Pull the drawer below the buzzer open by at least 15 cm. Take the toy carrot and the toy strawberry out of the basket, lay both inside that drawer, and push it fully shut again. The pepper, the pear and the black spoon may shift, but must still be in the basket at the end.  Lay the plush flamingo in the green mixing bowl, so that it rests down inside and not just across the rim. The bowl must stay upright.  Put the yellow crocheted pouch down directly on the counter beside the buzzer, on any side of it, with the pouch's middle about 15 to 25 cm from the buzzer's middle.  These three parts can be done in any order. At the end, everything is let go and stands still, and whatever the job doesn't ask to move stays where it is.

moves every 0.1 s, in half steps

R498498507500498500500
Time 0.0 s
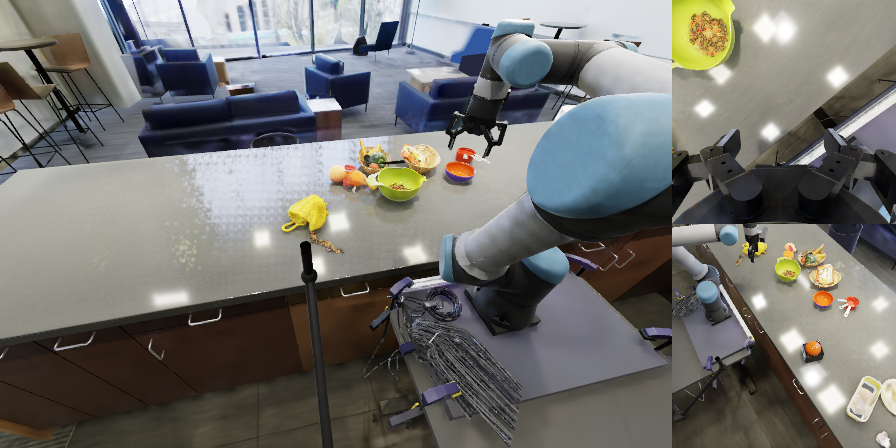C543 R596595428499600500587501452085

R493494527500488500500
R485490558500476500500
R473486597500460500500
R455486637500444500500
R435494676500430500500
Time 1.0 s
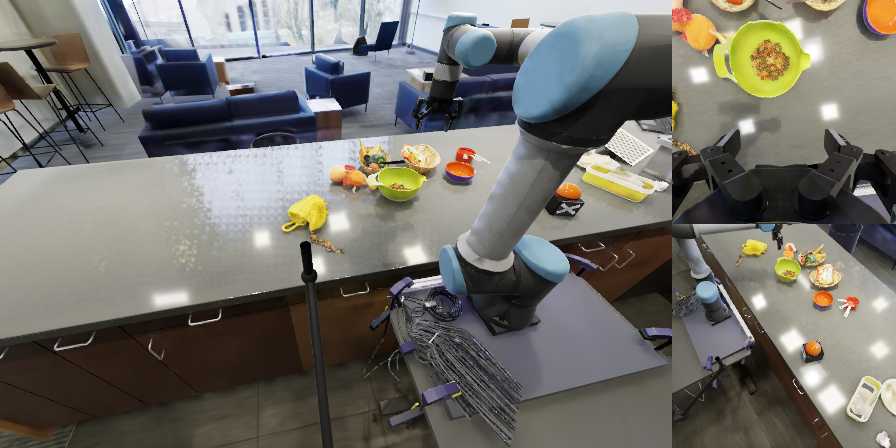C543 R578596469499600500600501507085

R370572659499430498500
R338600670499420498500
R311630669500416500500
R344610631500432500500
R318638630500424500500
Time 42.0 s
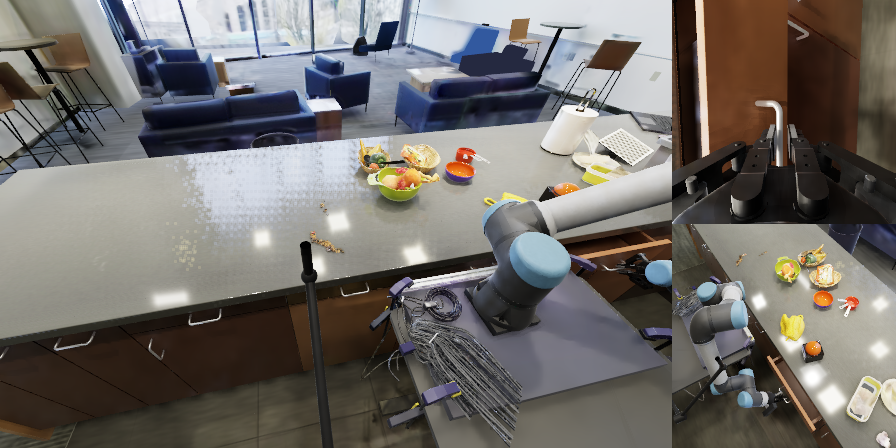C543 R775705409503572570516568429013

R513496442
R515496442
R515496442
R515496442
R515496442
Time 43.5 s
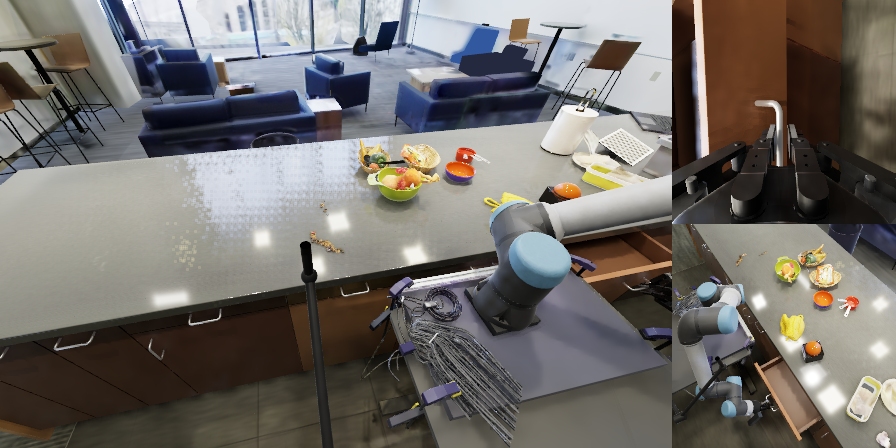C543 R780705387504572569516568428013

R511494466
R508496477498500499519
R506496484498500499519
R505496488498500499519
R504496491499500498519
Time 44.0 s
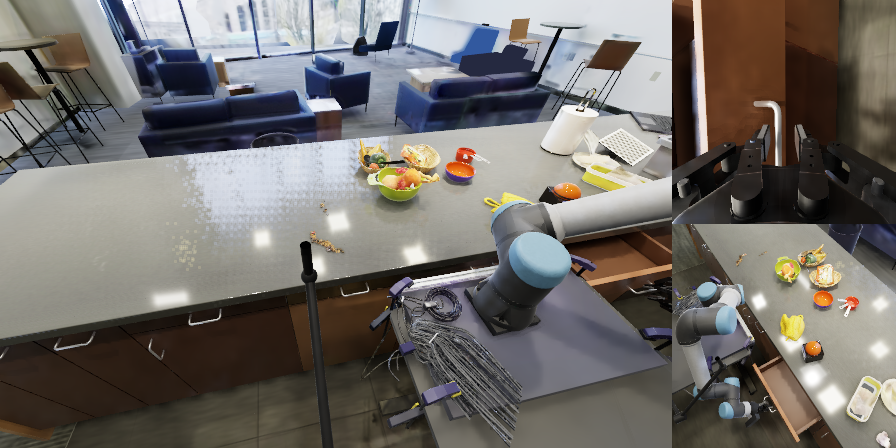C543 R780705384504573568516567427029

R503494495499500498505
R501496498
hold
hold
hold
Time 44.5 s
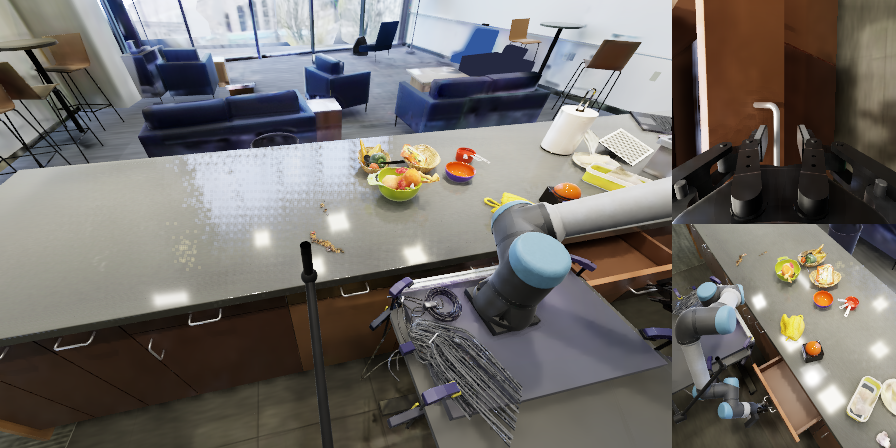C543 R781704383504573568516567427032

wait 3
R495476483
R494450464
R478408460
R464374462
R444356485500498500513
R426348504499494498513
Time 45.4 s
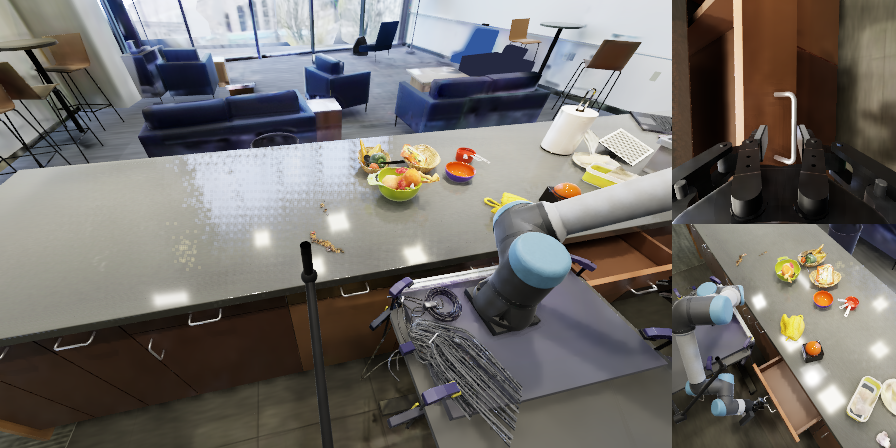C543 R777691379504573568517567428032

R408358534498490494513
R395370556497484490513
R386380574499482488500
R408412563497484490500
R405416570499482490500
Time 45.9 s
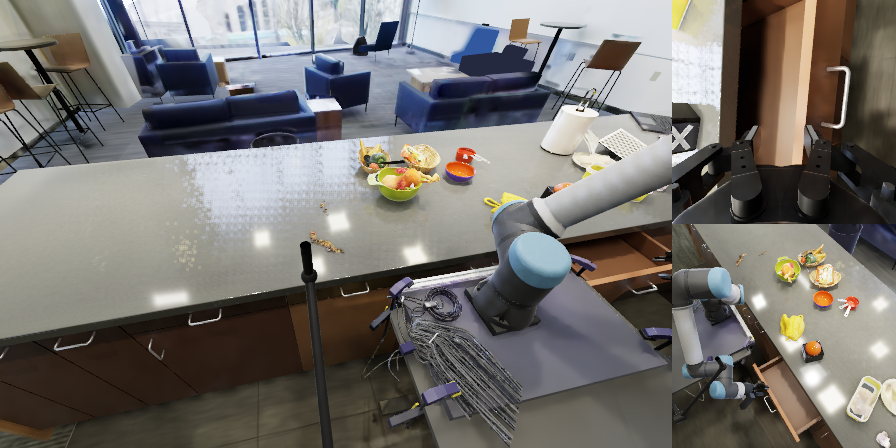C543 R763671387503573568525565428045

R403416575499482490500
R393408584499480488500
R384402591499478488500
R379398594496478487500
R405422575497482490500
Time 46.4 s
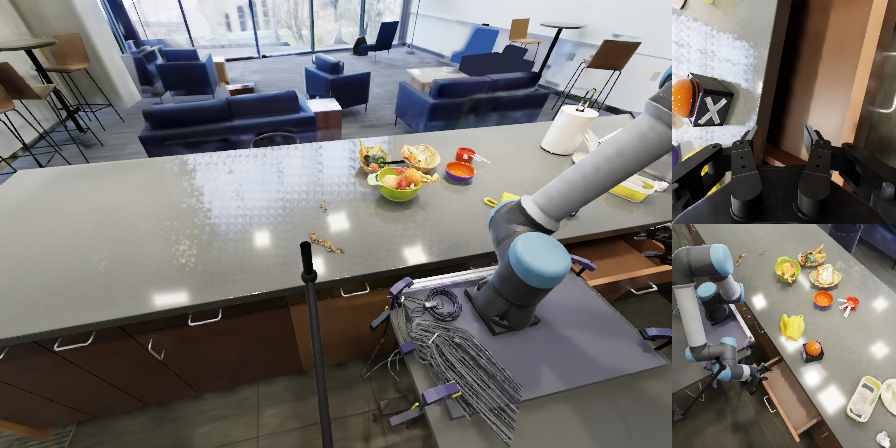C543 R748657399501574568536563431045

R405420575497482490500
R401418576497480490500
R393410584499480488500
R384402591499478488500
R379398594498476486500
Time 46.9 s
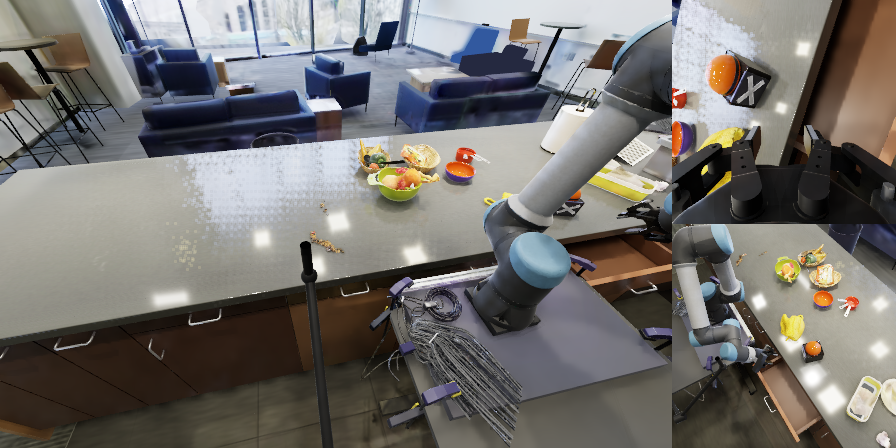C543 R733644410499574567546559434045

R404422573497482490500
R402420573497482490500
R407424570497482490500
R404420573497482490500
R424438556498486492500
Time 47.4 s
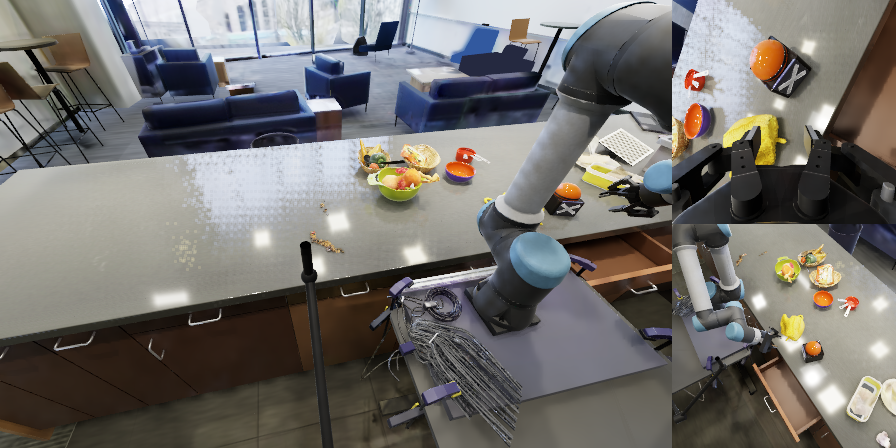C543 R718631422497575566556556439045

R447458540499490496500
R467478524499494498500
R482490511
R490498507
R495500504
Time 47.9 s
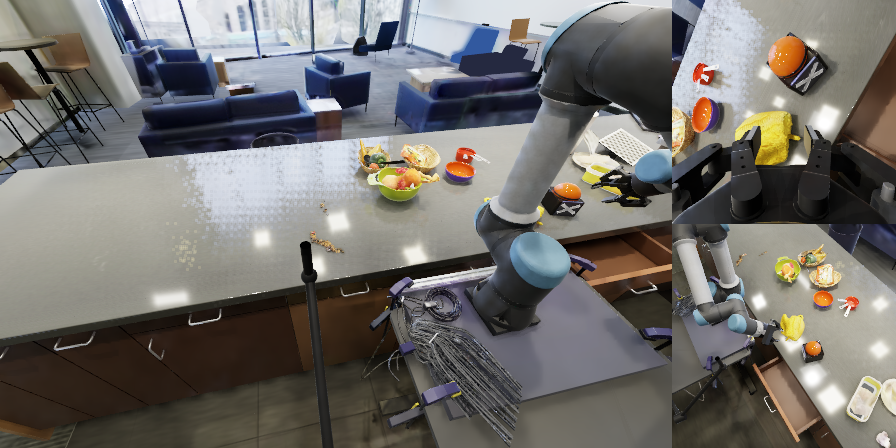C543 R713627425496576565559554440045

R497502503
hold
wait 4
R501500504
R502500516498496499500
R502498537495490497500
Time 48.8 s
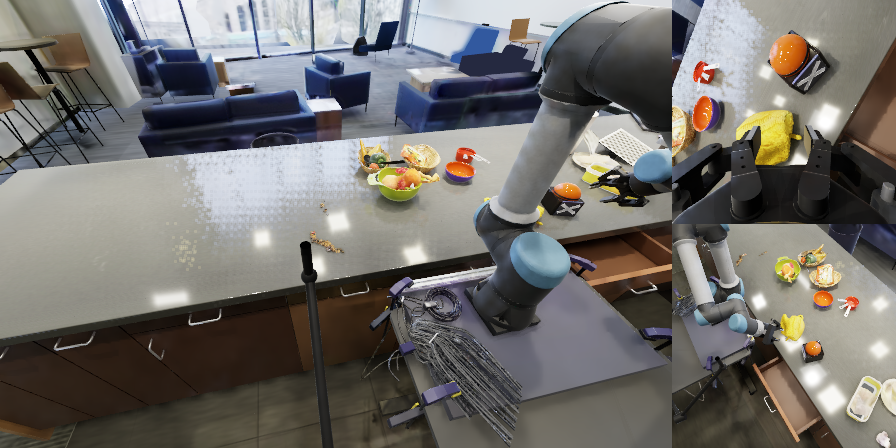C543 R713628426495576565559555441045

R502496566491482496500
R500494598486476496500
R496494634483468492500
R487494670480464489500
R472494705480458487500
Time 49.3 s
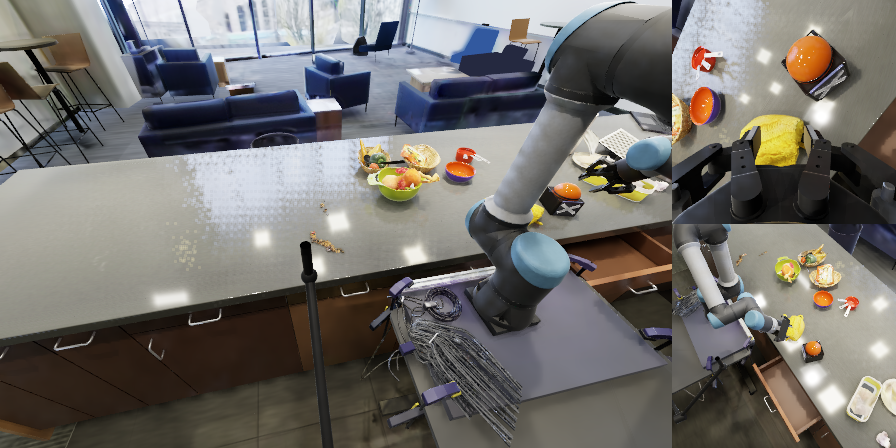C543 R712627442489580558568549445045

R453496740479454483500
R427500772479450479500
R434500718484460482500
R407504740486460479500
R372506760487458477500
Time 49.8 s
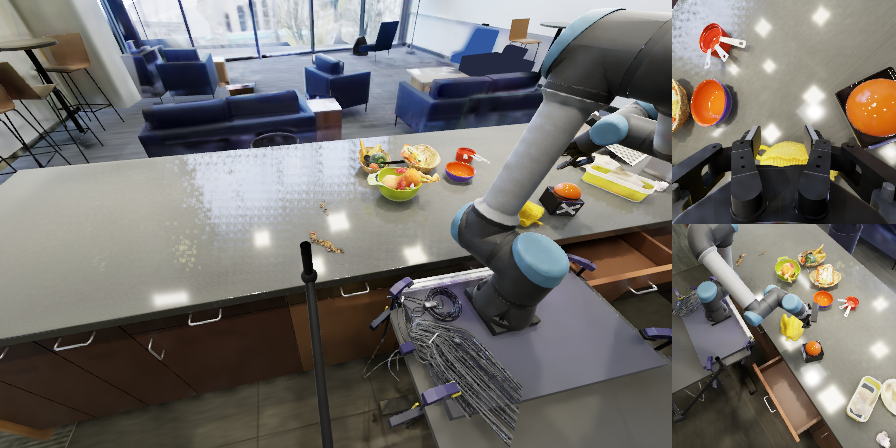C543 R703628477484587547583537458045

R391506711491466482500
R348508742492462477500
R380506679495472483500
R331510713497468480500
R366508660498476484500
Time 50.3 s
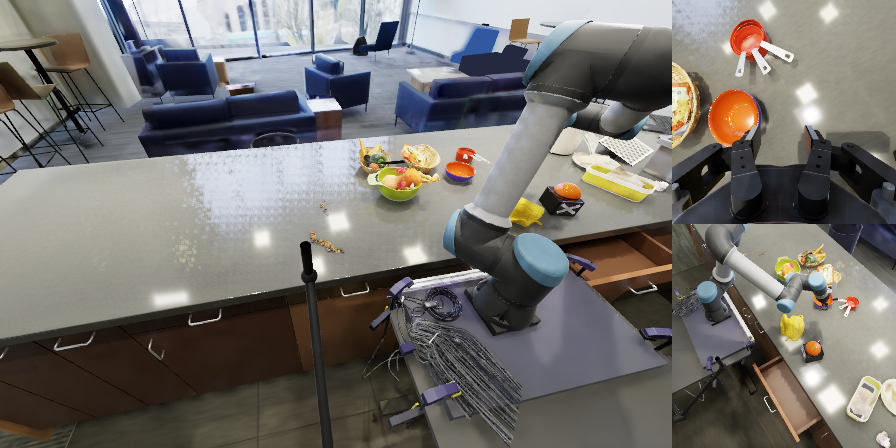C543 R683630509485591540592527472045

R308512697500470479500
R347508651502476485500
R283512683503470481500
R327510640504478484500
R260514665505472482500
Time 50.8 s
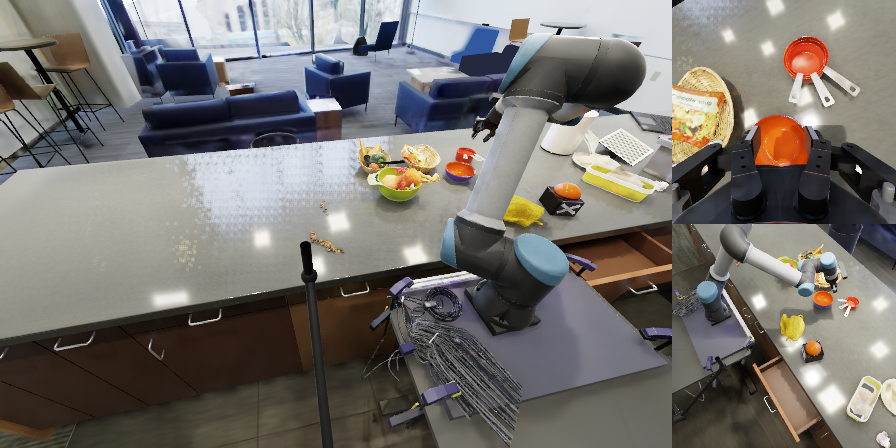C543 R656632534488592538597518486045

R310510624504478486500
R242516641508474483500
R297512605507480488500
R233516614510476485500
R291512586507480490500
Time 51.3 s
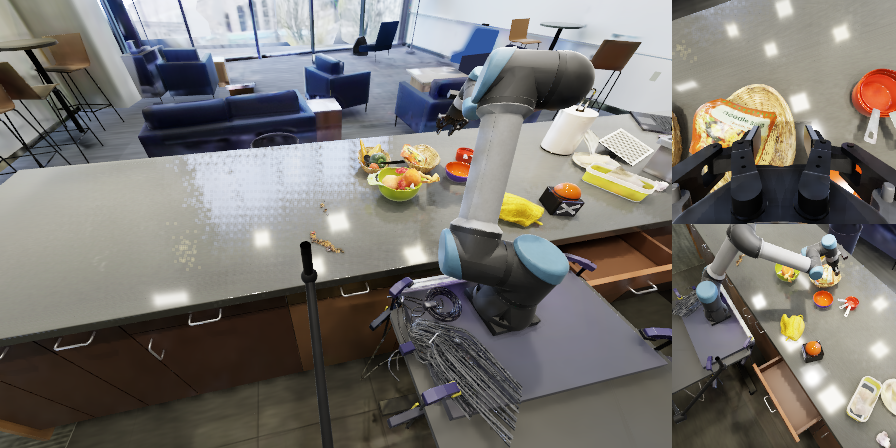C543 R622634553491592539599511498045

R232516588511476489500
R292512565508482492500
R237514563512478490500
R298510544509484493500
R254514540512482490500
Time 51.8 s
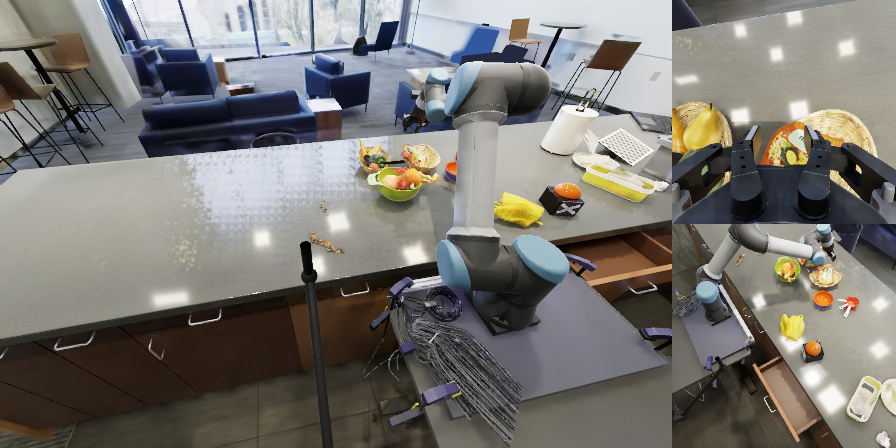C543 R587637563491590542599506509045

R226516529514480492500
R277512521510484493500
R266514511513482494500
R280512501511484495500
R299512496512486497500
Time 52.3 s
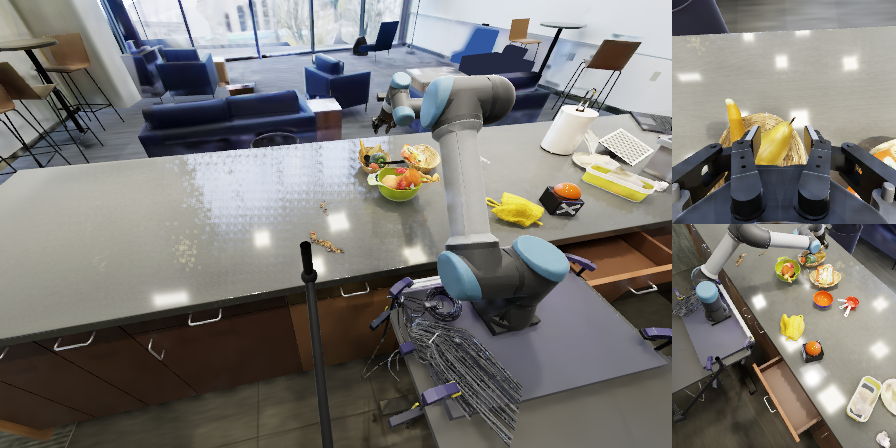C543 R552639565490588546598501518045

R338508493510488497500
R389504496506492498500
R435502497504496499500
R465500501
R484498502
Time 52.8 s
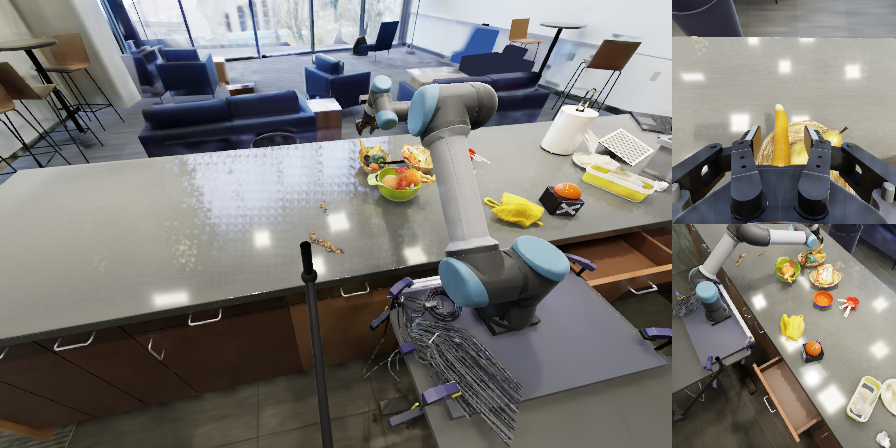C543 R535640565489587548598500522045

R492498502
R497498503
hold
hold
hold
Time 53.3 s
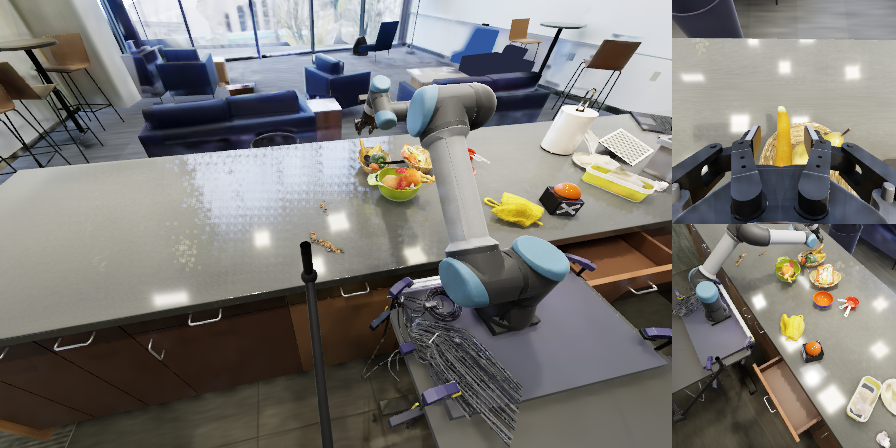C543 R535640565489587549598500522045

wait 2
R502512499
R501524502500498500500
R501536502
R503544503
R503550503
R503552503500496500500
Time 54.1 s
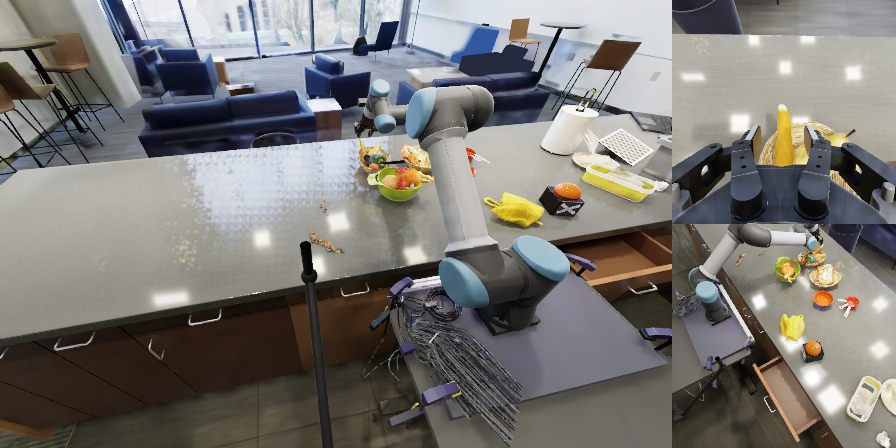C543 R534645565489587549597500523045

R505552503
R505552505
R506550507
R505548509
R505546511
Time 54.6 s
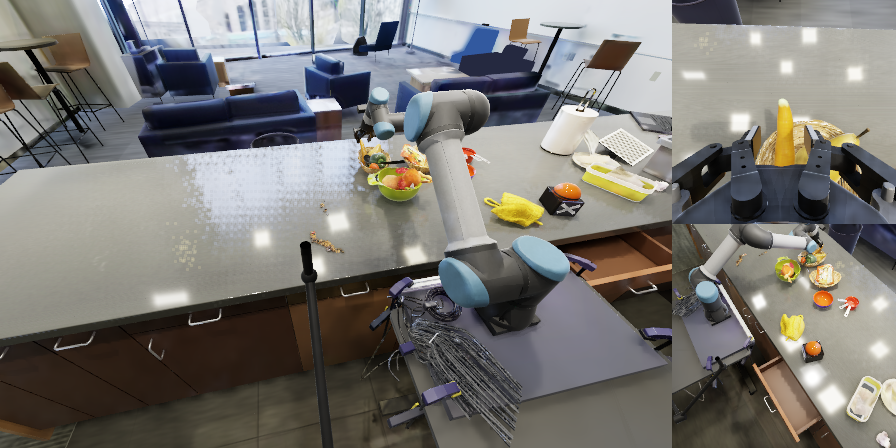C543 R534652566488587549597500524045

R504544515
R502544520
R503544524
R502538522
R503526518
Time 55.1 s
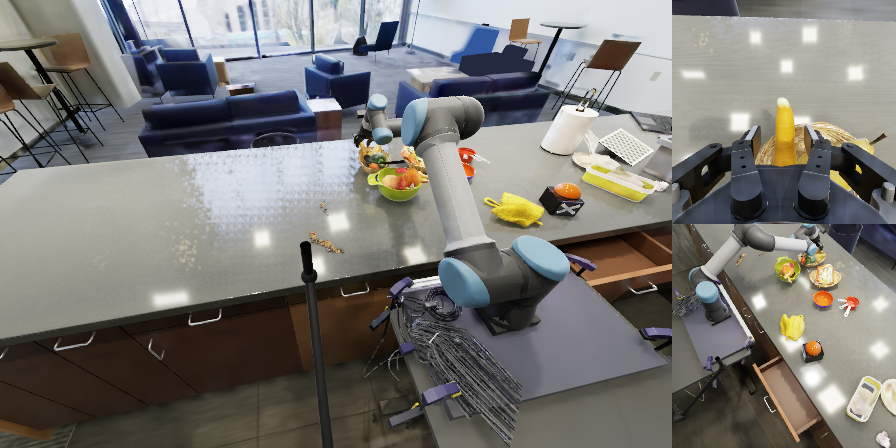C543 R534658568488587548597500524045

R503516512
R505508509500500500460
R505504505500500500460
R505500505500500500460
R505500503
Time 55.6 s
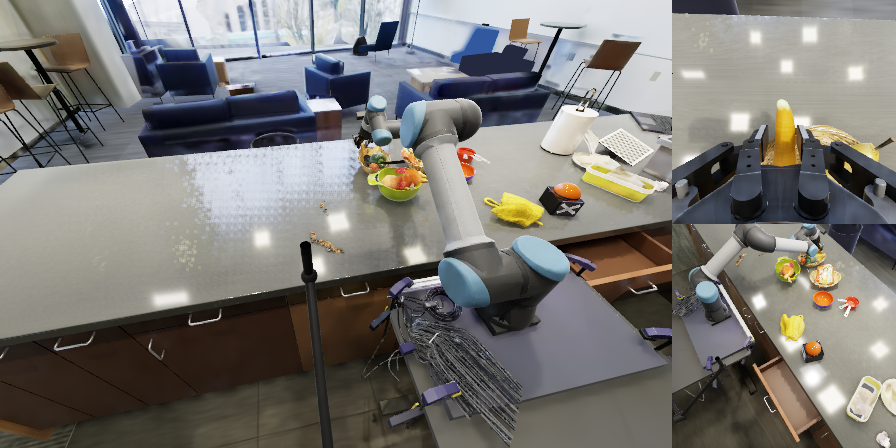C543 R533660569488587548597500525025

R505500503500500500470
R505500503500500500481
R504500501500500500482
R502500499500500500482
hold
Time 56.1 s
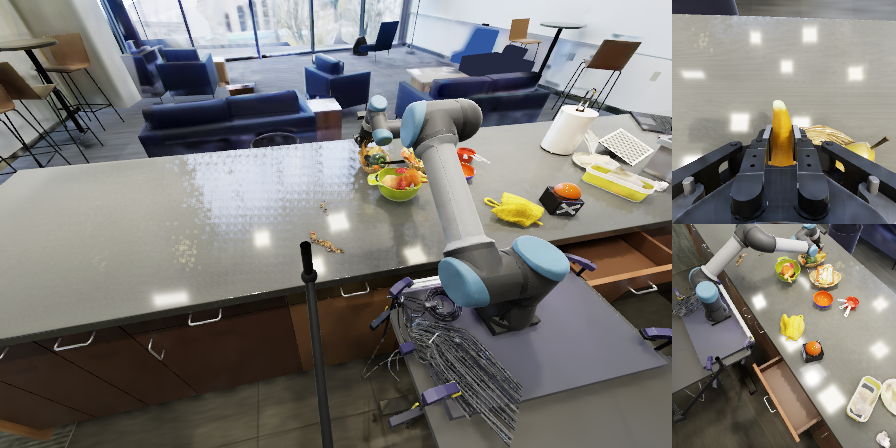C543 R534660570488587548597500525018

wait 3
R496488509
R495474518
R492462529
R489456536
R490448538
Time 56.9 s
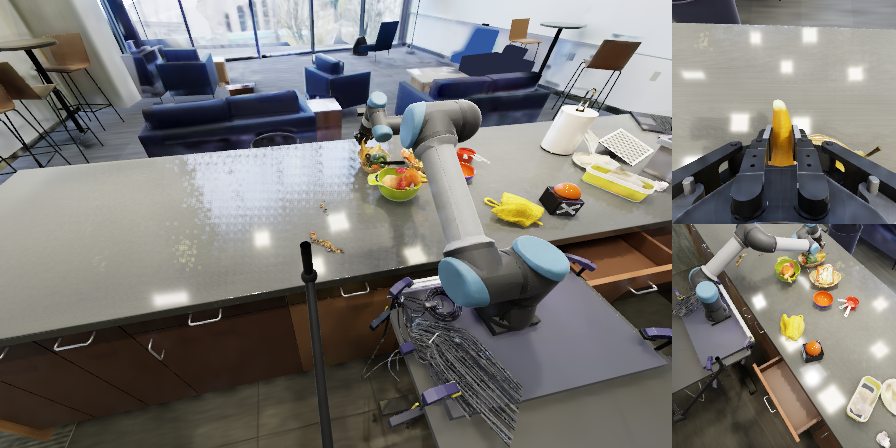C543 R534656573488587548597500525018

R490444538
R489426536
R489410536
R497396526500502500490
R505386517499504502490
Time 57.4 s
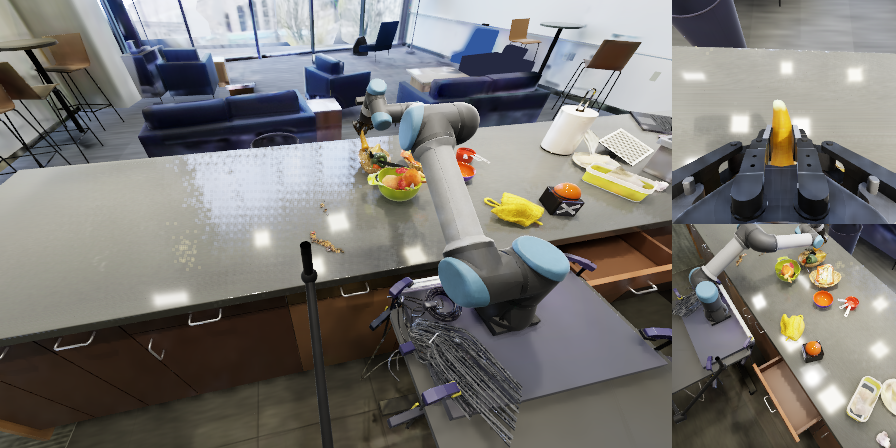C543 R532645578488587548597500524018

R534384486497510503490
R560380460495518504490
R577384441495522505490
R586392430493524506490
R569420443495518504490
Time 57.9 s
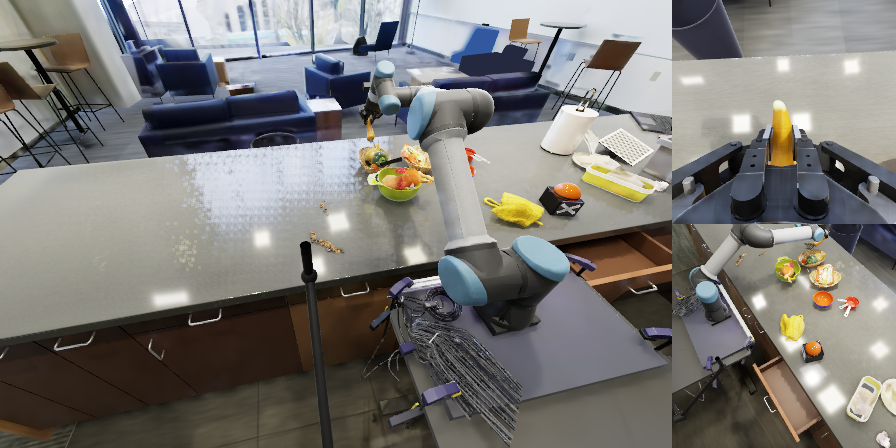C543 R541629573490588547599502516018

R549444459497512503490
R528466475498508501490
R515478487
R507486494
R503490497
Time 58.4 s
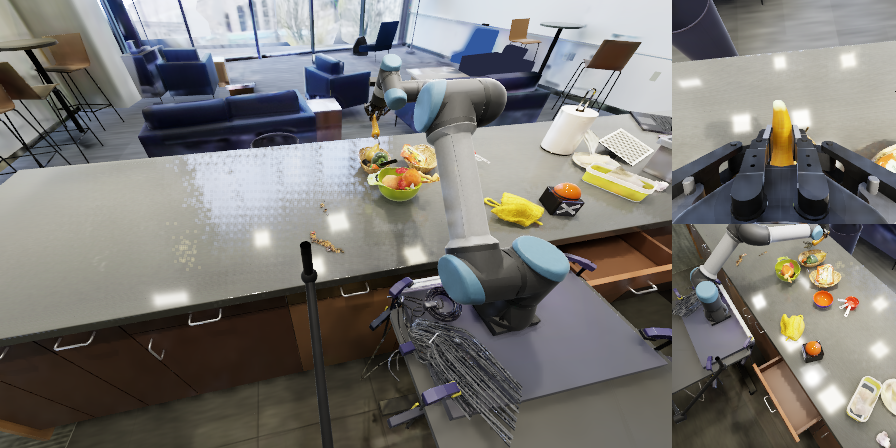C543 R545625569492589546599503512018

R501492498
R502494499
hold
hold
hold
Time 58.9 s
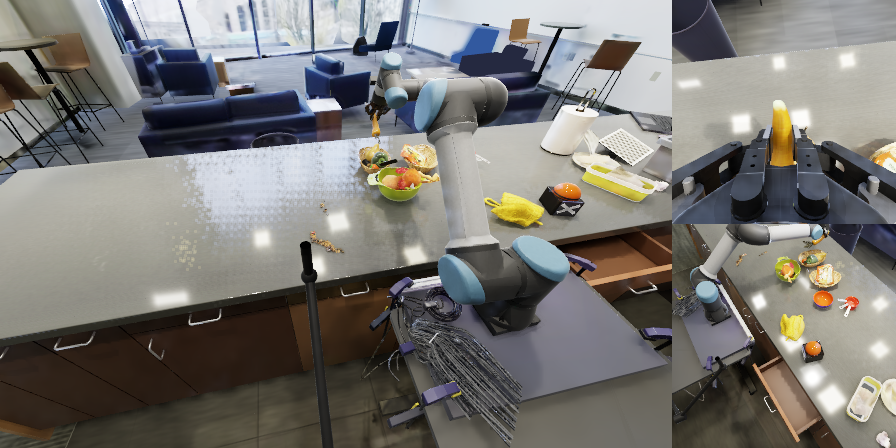C543 R546624568492588546599503511018

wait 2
R513502503
R554504506498506501490
R619506508496514499490
R697508507493524498490
R782512498489534499490
R742510495491530498490
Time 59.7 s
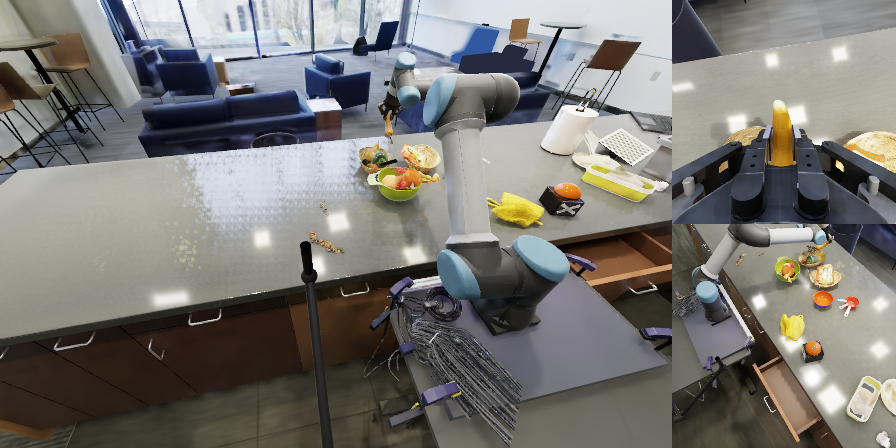C543 R566625570496590544600503503018

R798512475487536499490
R726510476490528501490
R793514449487536499490
R726510455490528501490
R801516420486540502490
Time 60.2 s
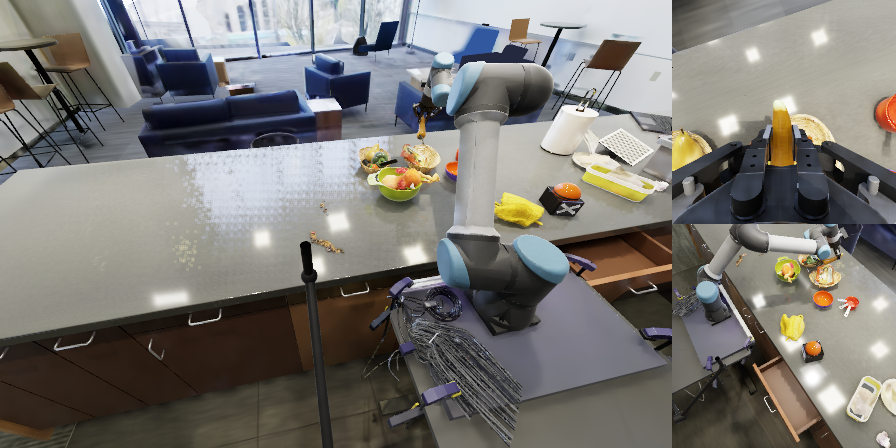C543 R606626565504592539599502486018

R734512432490532501490
R809518388486544502490
R739514406488534501490
R807520352485546504490
R736516378488534503490
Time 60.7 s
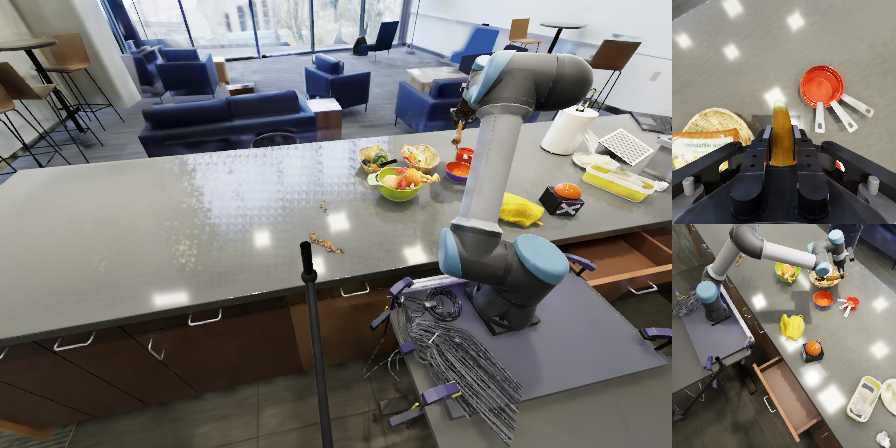C543 R648628551510594531594501466018

R794522318485546506490
R722518352489536505490
R771524289485548506490
R704520331489538505490
R743526264486550508490
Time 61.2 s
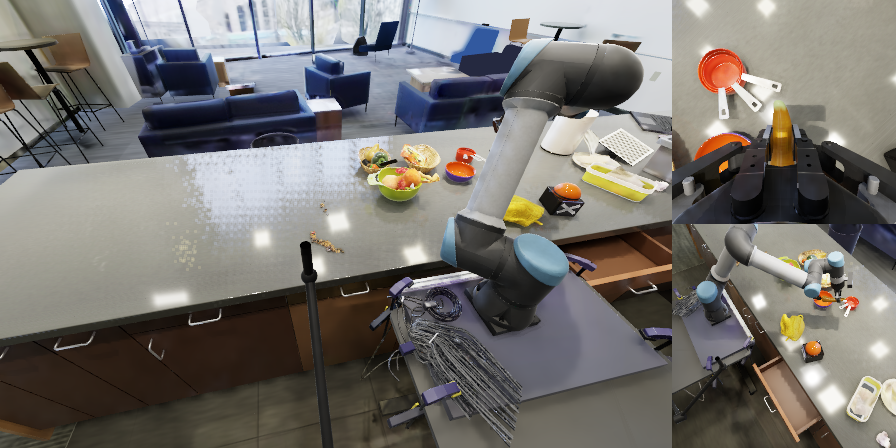C543 R686631526513597522584501446018

R681520314490538507490
R708526249486548510490
R652522302490538507490
R670528238487548512490
R624522297490536509490
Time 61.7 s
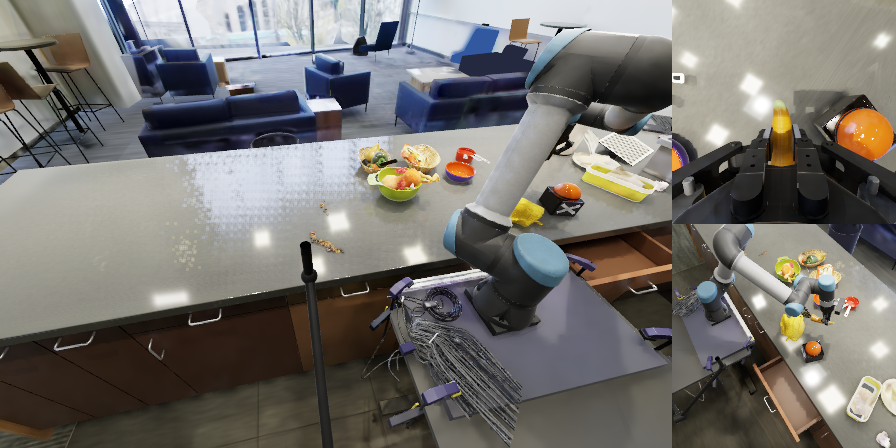C543 R714635493513598513570500429018

R630528239489546511490
R593522299492536508490
R594528249491544513490
R564522307494534510490
R561528267493542512490
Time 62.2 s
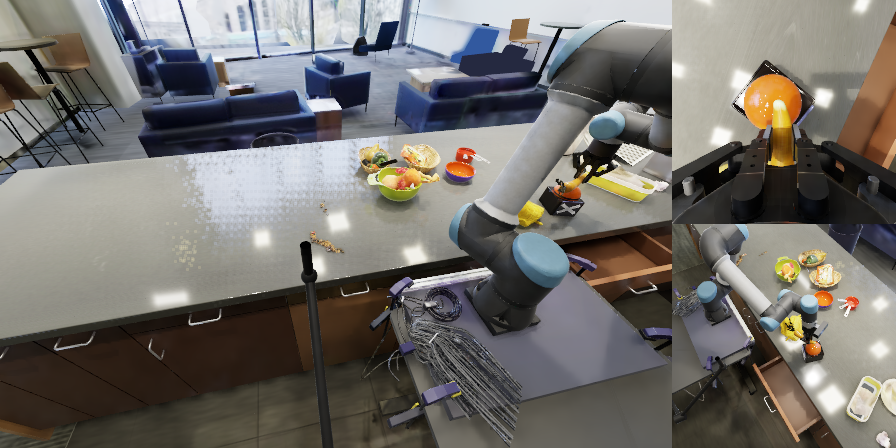C543 R730638459510599506554500416018

R550532241492546515490
R534528289493538512490
R521530278493540512490
R507528288495540512490
R497528297495538512490
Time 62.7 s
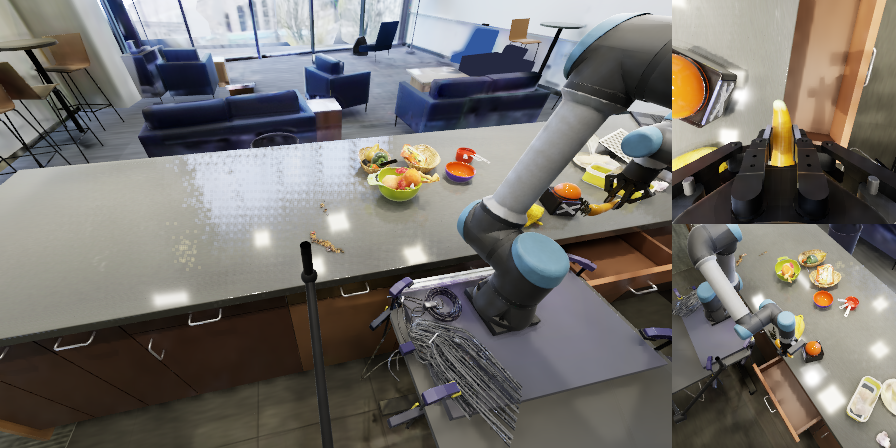C543 R736642425504600501534500406018

R490526322497534511490
R487520364498526509490
R488514412500516506490
R492510450499510504490
R495506474
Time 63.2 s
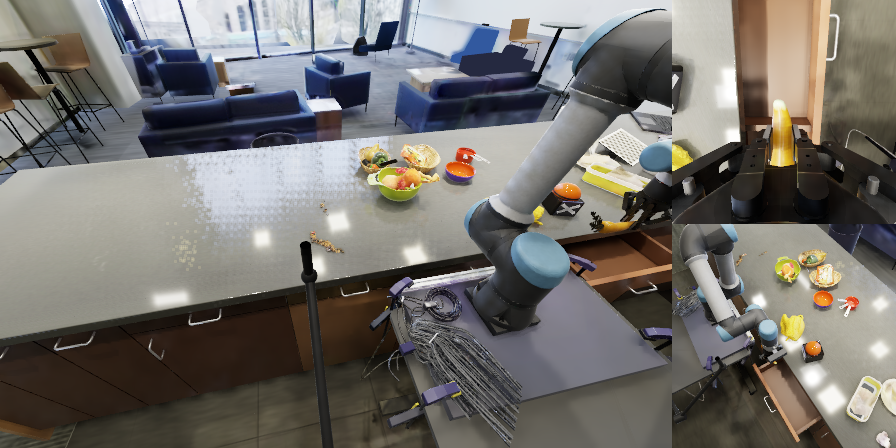C543 R735645406500600500522500403018

R497504488
R496502495
R498502499
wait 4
R509506502
R536520509
R575544516
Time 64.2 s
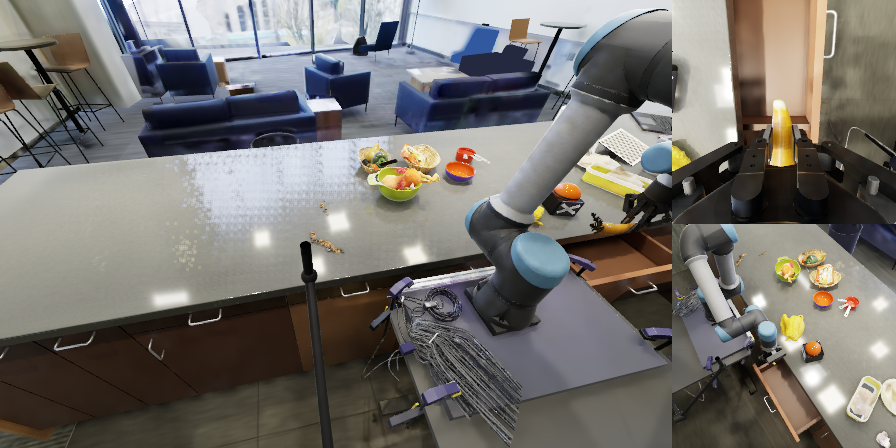C543 R735646405499600500521500402018

R622576526
R659612534
R686650541
R651628535
R656654537
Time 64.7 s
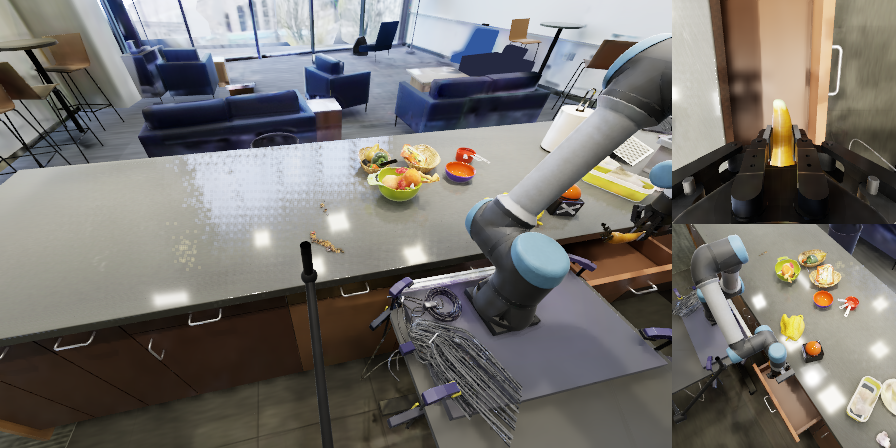C543 R757662409499600500521500402018

R651674536
R652698538
R617662532
R602664530
R582648525
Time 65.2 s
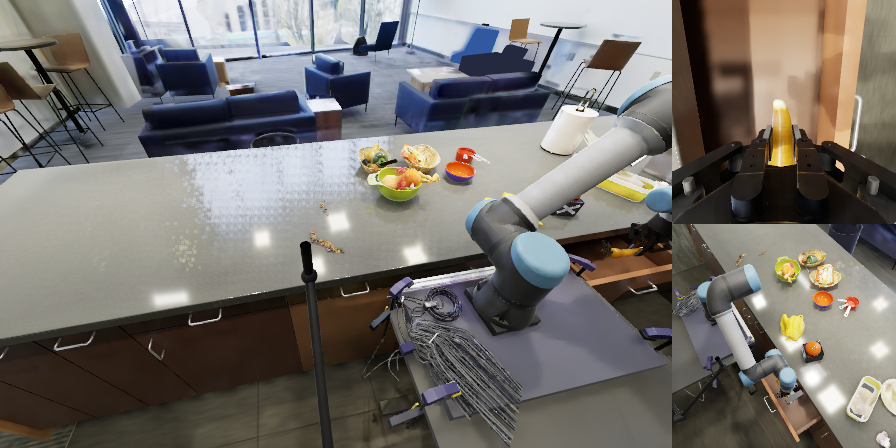C543 R776686413499600500521500402018

R564624520
R544588515
R526556511
R515530508
R508516508
